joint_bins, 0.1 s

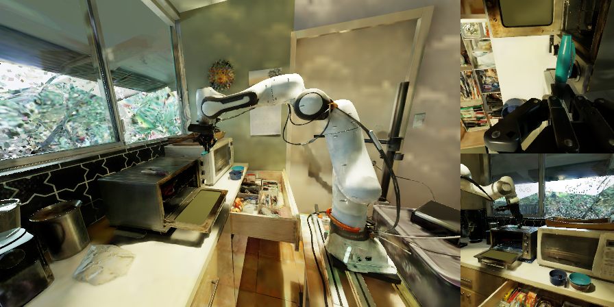R joints -5 15 1 -81 -12 106 83, 684 -92 305, 15 -20 -97, 99 11 13, 14. Camera 239 658 480, 36 -91 -23, -93 -36 -5

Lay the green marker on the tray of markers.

126 124 126 120 129 132 124 0
